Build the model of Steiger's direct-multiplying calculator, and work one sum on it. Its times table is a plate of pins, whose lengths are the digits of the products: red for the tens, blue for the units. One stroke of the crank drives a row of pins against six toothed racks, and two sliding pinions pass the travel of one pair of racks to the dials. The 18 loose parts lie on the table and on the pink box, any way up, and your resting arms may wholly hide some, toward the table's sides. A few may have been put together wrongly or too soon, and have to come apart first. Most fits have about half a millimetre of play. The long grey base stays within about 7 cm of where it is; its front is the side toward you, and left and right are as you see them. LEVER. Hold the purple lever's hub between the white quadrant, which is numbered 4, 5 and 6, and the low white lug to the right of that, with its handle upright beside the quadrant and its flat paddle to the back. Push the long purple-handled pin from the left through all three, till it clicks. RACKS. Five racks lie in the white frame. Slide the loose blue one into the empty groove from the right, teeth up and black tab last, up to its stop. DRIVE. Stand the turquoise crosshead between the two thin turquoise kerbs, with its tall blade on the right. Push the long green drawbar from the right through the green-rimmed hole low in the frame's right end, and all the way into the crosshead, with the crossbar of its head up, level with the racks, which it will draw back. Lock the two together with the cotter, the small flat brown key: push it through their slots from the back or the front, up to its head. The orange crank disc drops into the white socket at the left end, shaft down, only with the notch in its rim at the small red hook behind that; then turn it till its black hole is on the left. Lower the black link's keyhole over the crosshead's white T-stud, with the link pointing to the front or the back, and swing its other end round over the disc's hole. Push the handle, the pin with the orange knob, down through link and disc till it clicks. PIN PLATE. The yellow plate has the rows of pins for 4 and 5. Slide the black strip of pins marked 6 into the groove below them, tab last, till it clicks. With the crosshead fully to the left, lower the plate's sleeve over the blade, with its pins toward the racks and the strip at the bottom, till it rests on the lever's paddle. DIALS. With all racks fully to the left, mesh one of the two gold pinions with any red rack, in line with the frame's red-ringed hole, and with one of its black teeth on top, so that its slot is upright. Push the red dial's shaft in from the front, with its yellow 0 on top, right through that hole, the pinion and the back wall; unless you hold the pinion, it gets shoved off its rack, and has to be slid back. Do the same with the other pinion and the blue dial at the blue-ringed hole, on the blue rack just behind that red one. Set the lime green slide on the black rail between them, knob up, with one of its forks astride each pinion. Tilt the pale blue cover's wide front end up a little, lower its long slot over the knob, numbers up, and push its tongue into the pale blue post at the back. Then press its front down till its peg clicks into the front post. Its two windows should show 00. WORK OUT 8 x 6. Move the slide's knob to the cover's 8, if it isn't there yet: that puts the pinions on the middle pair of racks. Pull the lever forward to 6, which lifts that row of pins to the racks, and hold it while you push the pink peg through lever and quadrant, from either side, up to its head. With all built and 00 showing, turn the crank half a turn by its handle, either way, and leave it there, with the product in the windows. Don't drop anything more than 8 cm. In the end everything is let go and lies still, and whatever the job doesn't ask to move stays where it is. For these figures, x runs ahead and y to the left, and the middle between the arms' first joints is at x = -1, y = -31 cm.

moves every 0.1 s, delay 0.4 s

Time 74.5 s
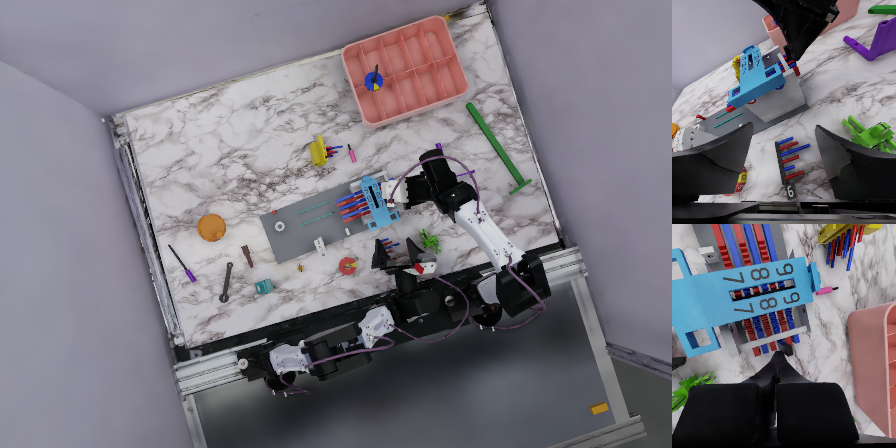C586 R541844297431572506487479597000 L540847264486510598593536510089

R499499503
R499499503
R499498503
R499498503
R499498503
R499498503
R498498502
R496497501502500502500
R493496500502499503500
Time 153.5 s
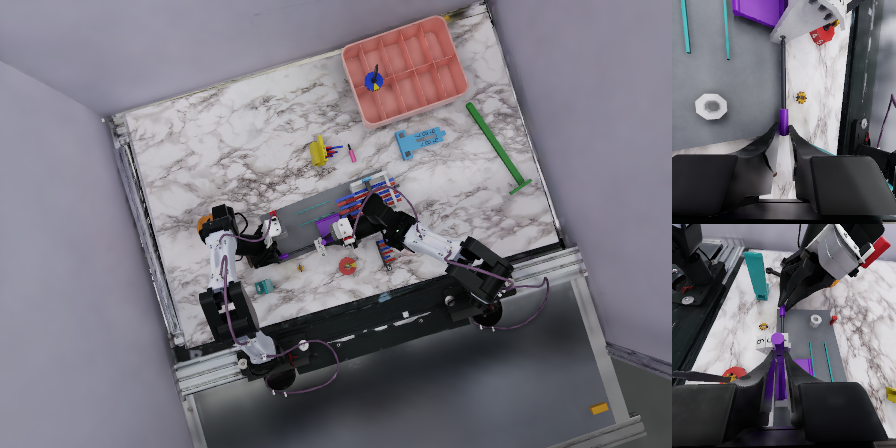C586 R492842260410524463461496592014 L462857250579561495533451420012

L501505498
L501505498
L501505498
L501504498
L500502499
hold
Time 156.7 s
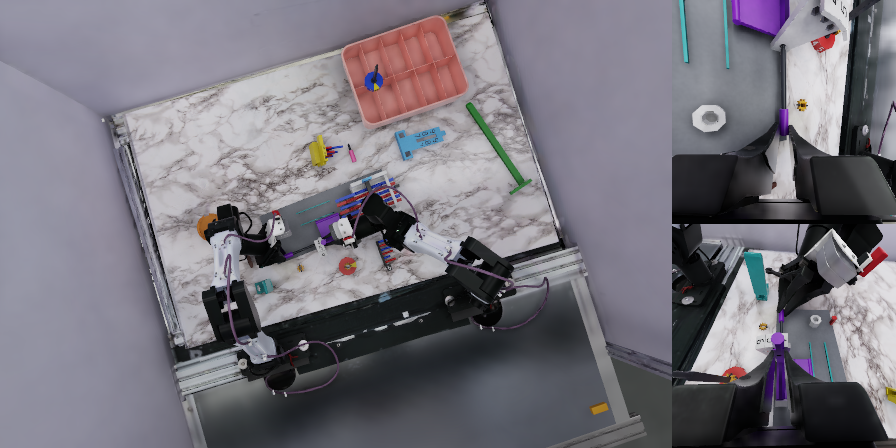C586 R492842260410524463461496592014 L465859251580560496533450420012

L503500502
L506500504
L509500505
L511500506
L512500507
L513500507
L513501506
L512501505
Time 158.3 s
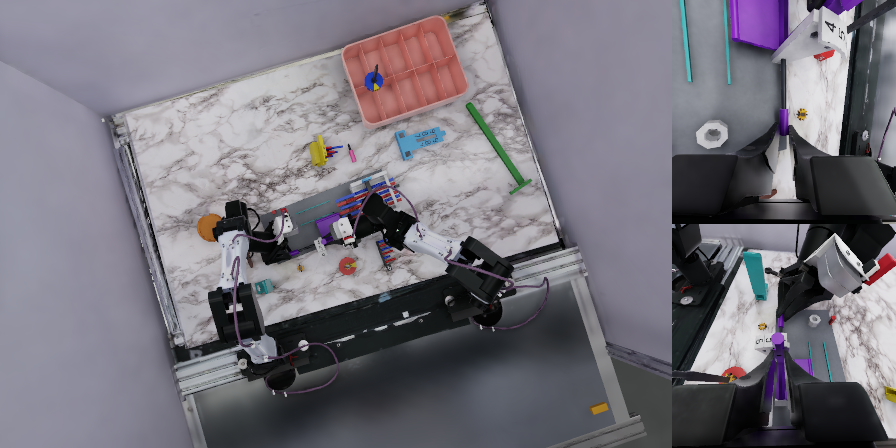C586 R492842260410524463461495592014 L469858253578562495534451419012

L503501502
L502501501
hold
hold
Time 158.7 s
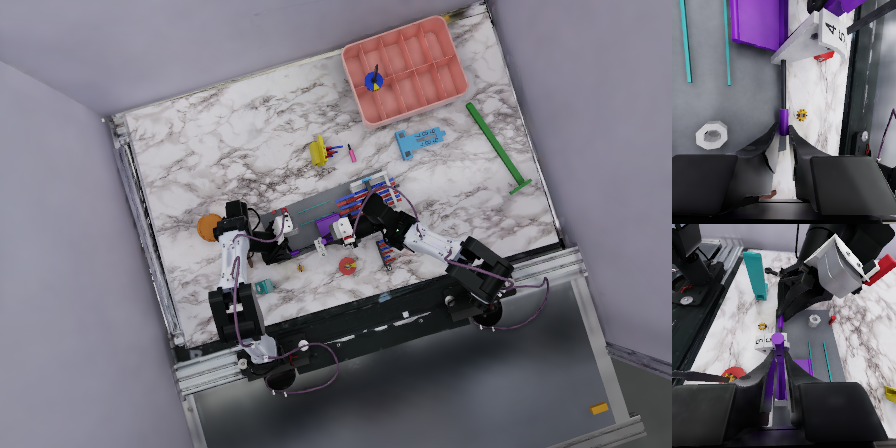C586 R492842260410524463461495592014 L469858253579562496534451420012

hold
hold
R500501500500500499515
R501501500500500500515
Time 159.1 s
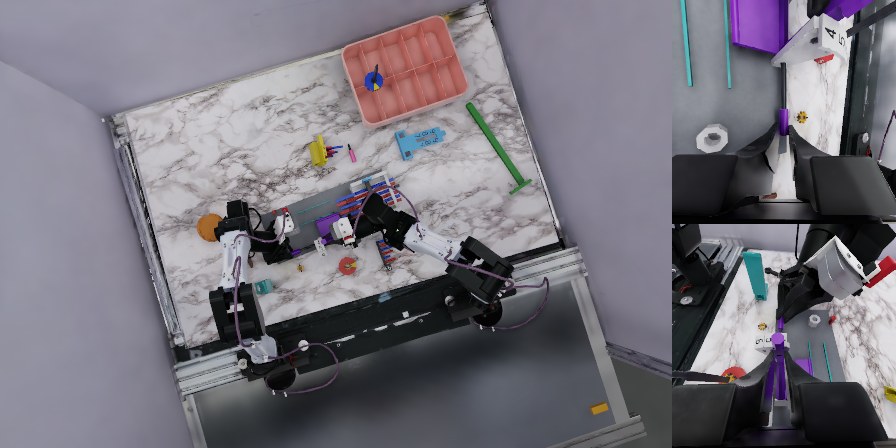C586 R492842260410524463461495592014 L470858253579561496534451419012

R501501501500500500514
hold
R503498501
R506496502
R511491504
R515486504
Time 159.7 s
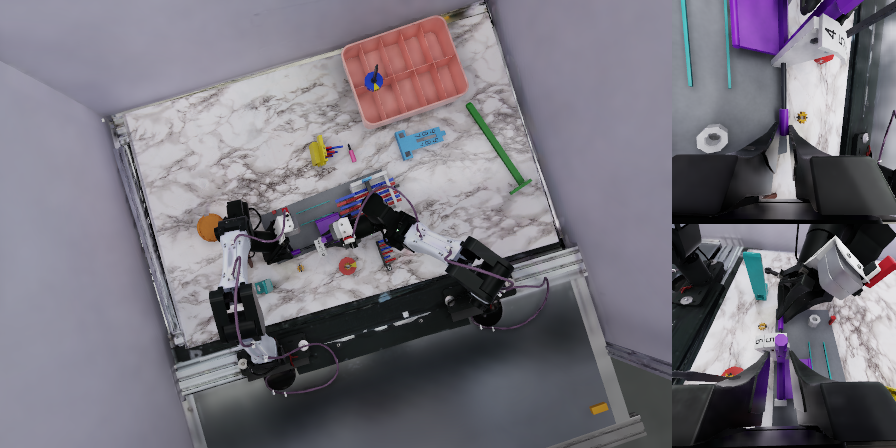C586 R492842260410524463461495592028 L470858253579561496534451419012

R517486504
R517490502
R513499498498499497500
R510505496498499496500
R508508496498499496500
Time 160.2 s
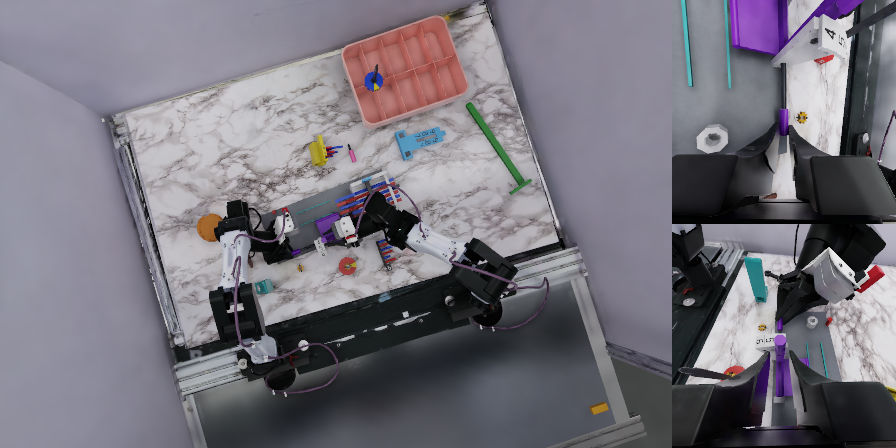C586 R493838261410523464461494592028 L470858253579561496534451419012

R507507497498499497500
R506506497498499497500
R506505497
R505505497
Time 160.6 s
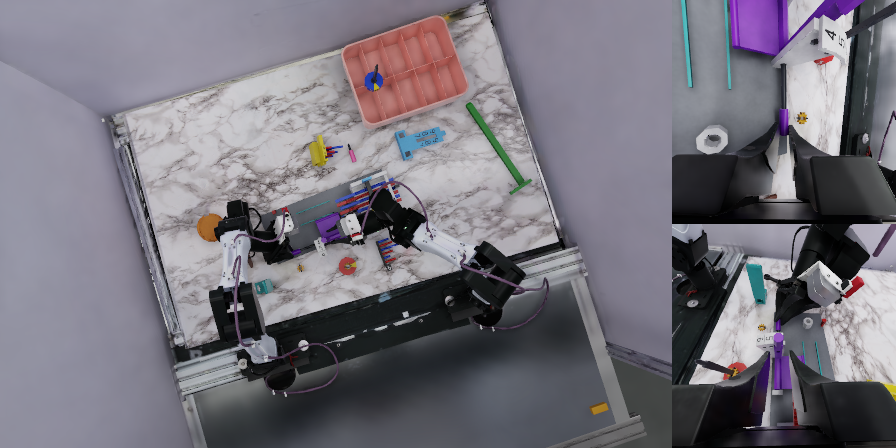C586 R495835263409522464462493592028 L470858253579561496533451420012

R504503498
R503502499
R502502499
R501502499
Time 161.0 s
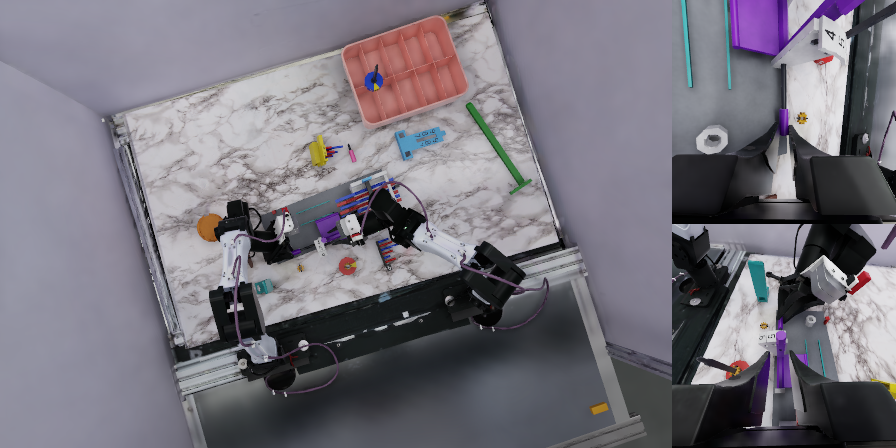C586 R496836262410524463461495592028 L470858253580560496533451420012

R501502499
R501502499
hold
hold
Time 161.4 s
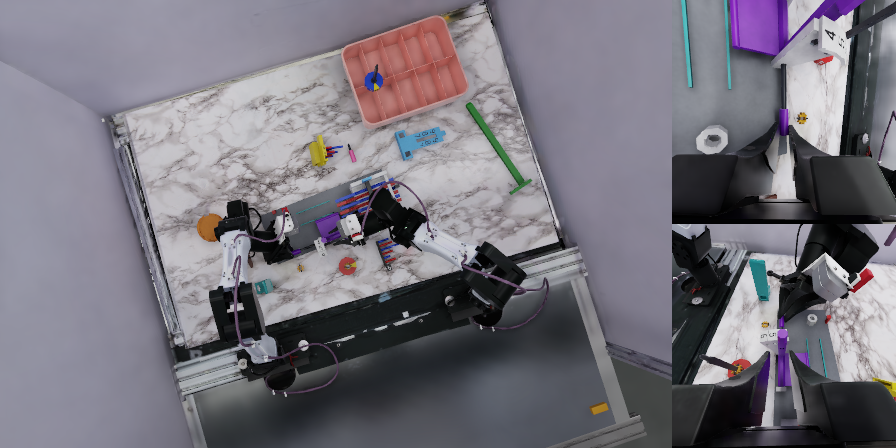C586 R496836262411524462460496592028 L470858253580560496533451420012

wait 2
L503500503
L507500506500499500490
L513500509
L518500512
L522500513
L523500514
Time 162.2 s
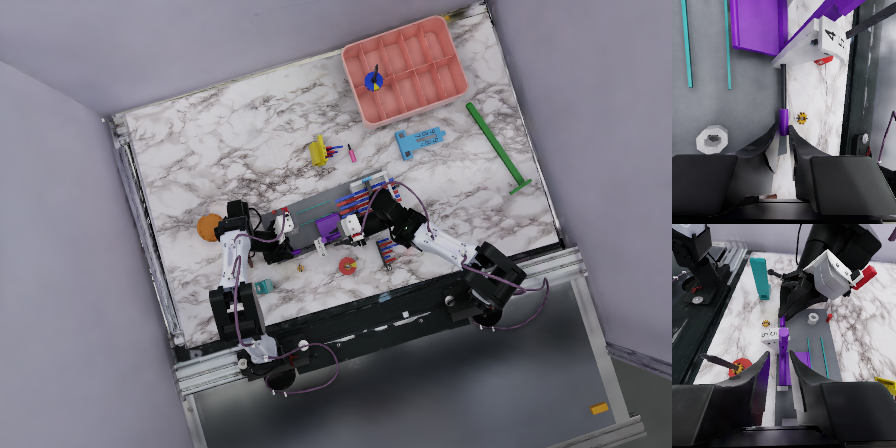C586 R497837261411525462460496592028 L470858253580560496534451420012

L523499514
L522499513
L521498512502500501490
L521498512504501500490
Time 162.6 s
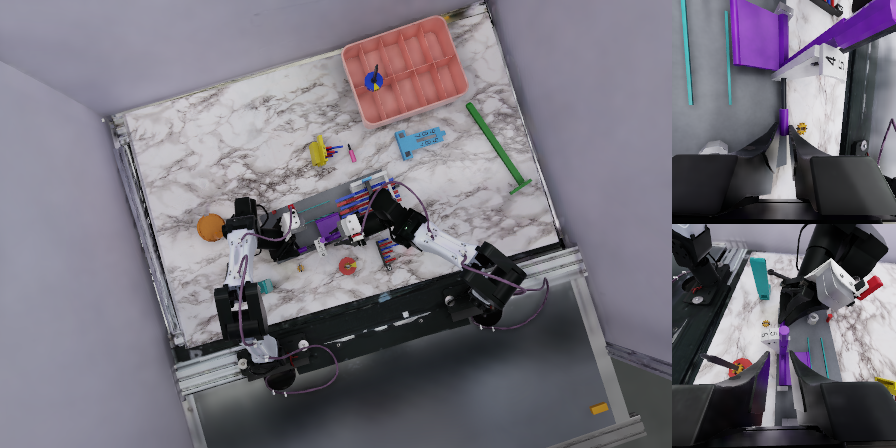C586 R497837261411525462460496592028 L476859256580560496533450420012

L519498510504502500490
L516497509505503499490
L516497508505503499490
L516497508505503499490
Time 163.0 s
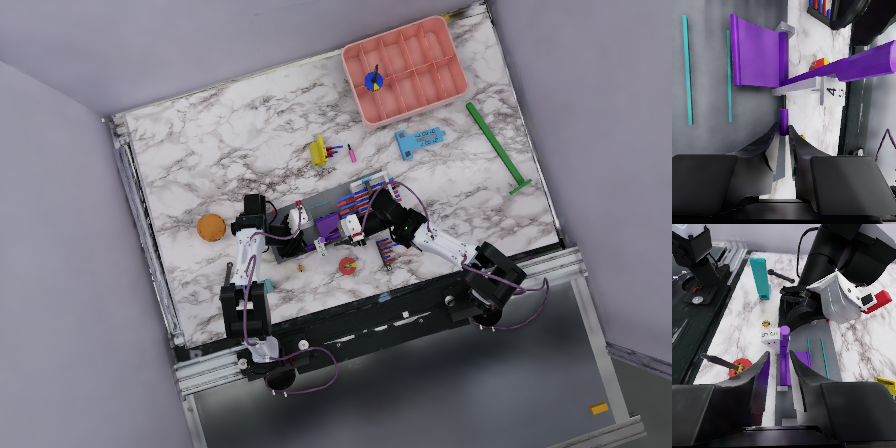C586 R497837261411525462460496592028 L481858258580560496535448422012

L515497509505503499490
L516497508505503499490
L516497509505503499490
L515497509505503499490
L515497509505503499490
L515497508505503499490
L515497509505503499490
L516497508505503499490
L516497508505503499490
L516497508505503499490
L515497509505503499490
L511497505504503500490
L507498502502504500490
L502498501501503501490
L498499500499503501490
L500499502500503501490
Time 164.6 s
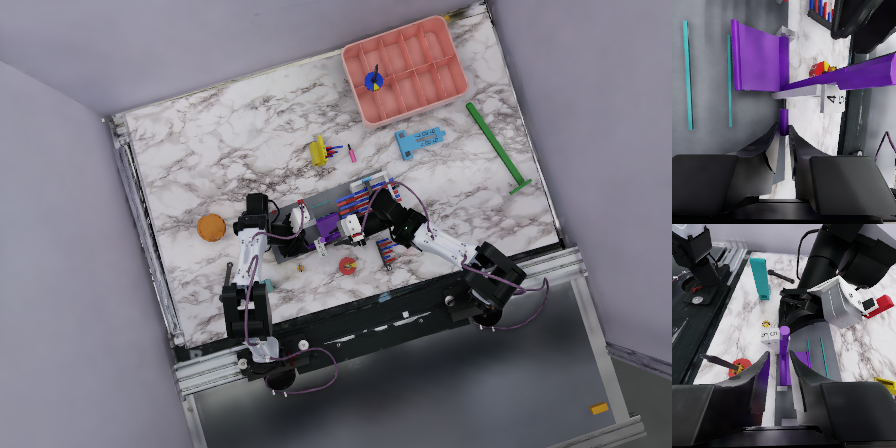C586 R497837261411524462460496592028 L481858258580560496535448422012

L502499503
L502499503
L501499503
L501498504502502501490
L501498504502502501490
L502498503502502501490
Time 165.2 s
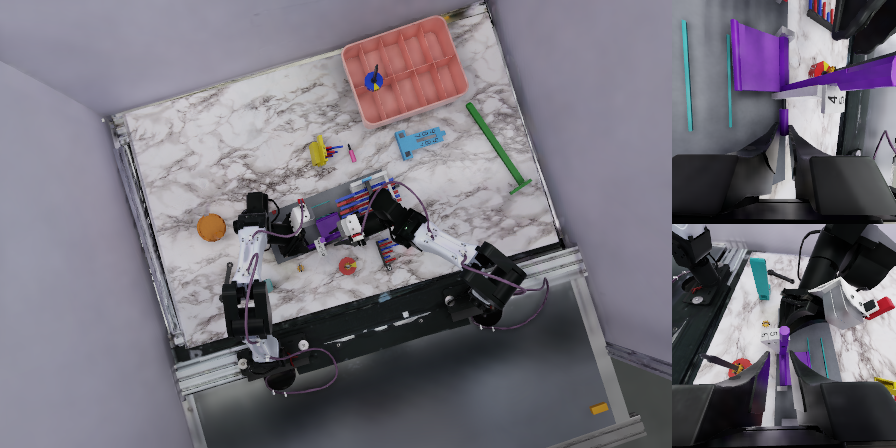C586 R497837261411524462460496592028 L481858258580559495534447423012

L502497503502502501490
L502498502502502501490
L502499502502502501490
L502500502502502501490
L502500502502502501490
L501500503
L500500503
L500500504
L500499504
L500499504
L500499503
L500499503
L500499503
L500499503
L500499503
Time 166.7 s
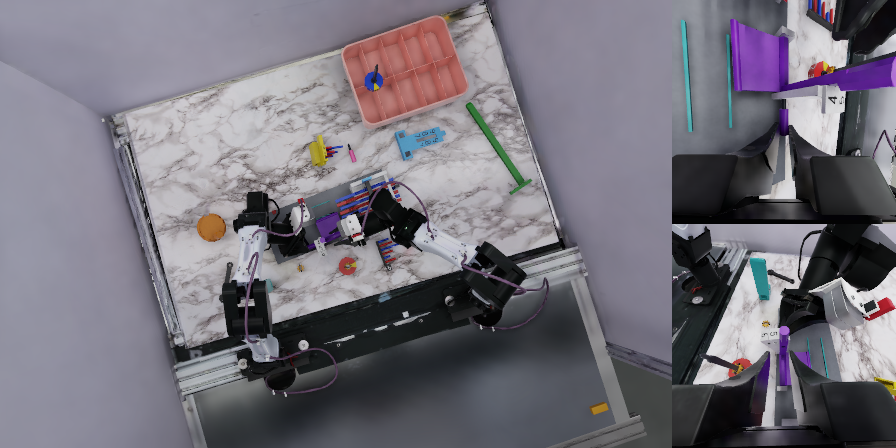C586 R497837261411524462460496592028 L481858258580559494534446423012

L500499502
L499499502
hold
hold
hold
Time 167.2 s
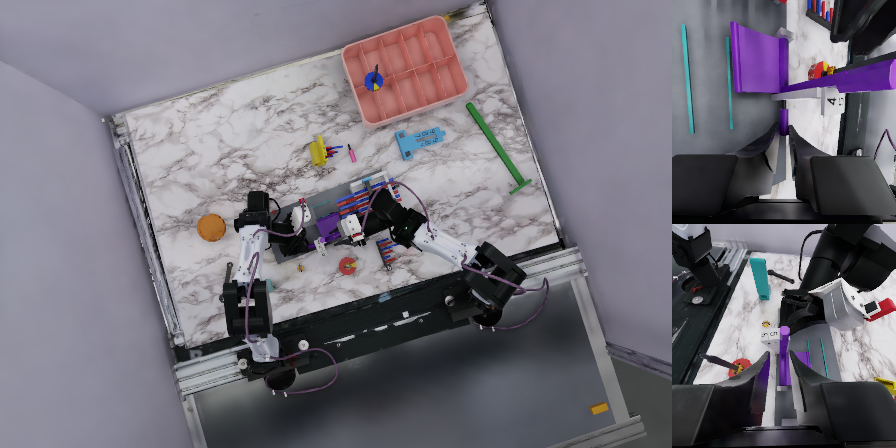C586 R497837261411524462460496592028 L481858258580560494533447422012

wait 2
L503499503
L507499505500499500490
L511498506
L514497508501499498490
L513497507501499497490
L513497506501499496490
L511497505501499496490
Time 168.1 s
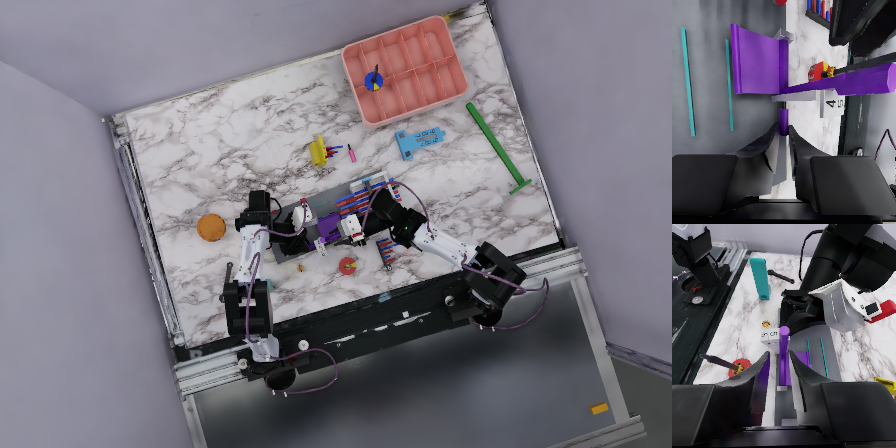C586 R497837261411524462460496592028 L482858258579560493533448421012

L510497505501499496490
L509497504501499496490
L508497504501498496490
L507497504501498496490
